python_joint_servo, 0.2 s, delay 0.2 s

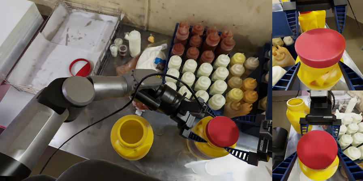R joints -25 -76 23 -76 48 -79 -6, 359 -278 263, 8 81 -59, 99 -10 0, 95. L joints -81 17 -98 -49 6 -43 27, 373 -216 213, -17 -92 -36, -98 18 0, 93. Camera 133 -23 925, 39 13 -91, 31 -95 0
right.servo_j([-0.439, -1.322, 0.393, -1.333, 0.836, -1.377, -0.098])
right.gripper.move(0.095)
left.servo_j([-1.413, 0.299, -1.716, -0.848, 0.101, -0.759, 0.466])
left.gripper.move(0.093)

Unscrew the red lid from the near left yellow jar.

right.servo_j([-0.455, -1.354, 0.433, -1.344, 0.793, -1.354, -0.110])
right.gripper.move(0.055)
left.gripper.move(0.055)
